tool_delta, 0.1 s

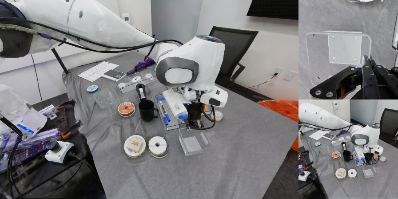R 144 435 287, -1 100 -9, -19 9 98, 3. Camera 536, -4 67 74, 100 6 0

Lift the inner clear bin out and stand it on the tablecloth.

R494494526502498501497
